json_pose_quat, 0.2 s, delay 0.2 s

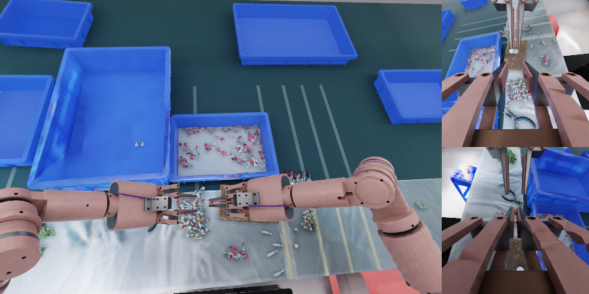R 505 74 193, 13 70 -71, 98 0 17, 4. L 506 136 192, 12 -70 -70, -99 0 -17, 25. Camera 388 105 755, 43 -8 -90, -6 -100 6
{"right": {"position": [0.505, 0.074, 0.193], "rotation": [0.208, -0.629, -0.676, -0.323], "gripper": 0.004}, "left": {"position": [0.506, 0.136, 0.192], "rotation": [0.213, 0.629, -0.674, 0.324], "gripper": 0.025}}

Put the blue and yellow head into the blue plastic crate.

{"right": {"rotation": [0.207, -0.629, -0.675, -0.323], "gripper": 0.000}, "left": {"position": [0.505, 0.126, 0.190], "rotation": [0.212, 0.629, -0.673, 0.326], "gripper": 0.026}}
